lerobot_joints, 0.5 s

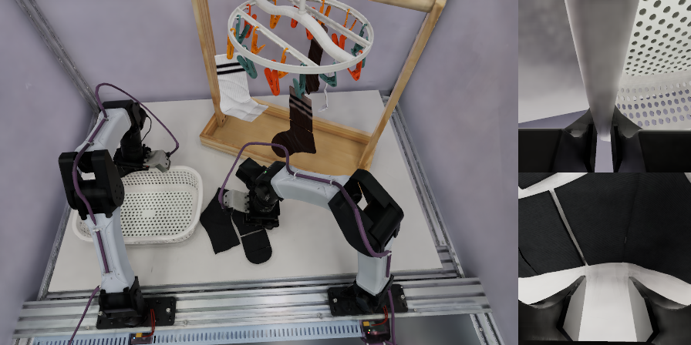R joints 45 108 71 -44 -11 -44, 239 -55 23, -2 24 -97, 100 -1 -2, 46. L joints 2 132 114 -84 -13 91, 402 390 66, -20 23 -95, -98 1 20, 11. Camera -126 -29 888, 52 -1 -85, -5 -100 -2
{"right_j1.pos": 45.0, "right_j2.pos": 108.3, "right_j3.pos": 71.0, "right_j4.pos": -44.5, "right_j5.pos": -10.5, "right_j6.pos": -43.5, "right_grip.pos": 53, "left_j1.pos": 1.5, "left_j2.pos": 132.3, "left_j3.pos": 113.9, "left_j4.pos": -83.6, "left_j5.pos": -13.3, "left_j6.pos": 91.4, "left_grip.pos": 12}

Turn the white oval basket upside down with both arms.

{"right_j1.pos": 46.2, "right_j2.pos": 107.5, "right_j3.pos": 81.8, "right_j4.pos": -50.3, "right_j5.pos": -8.5, "right_j6.pos": -22.9, "right_grip.pos": 52, "left_j1.pos": 1.8, "left_j2.pos": 131.3, "left_j3.pos": 112.9, "left_j4.pos": -83.1, "left_j5.pos": -14.7, "left_j6.pos": 93.0, "left_grip.pos": 0}
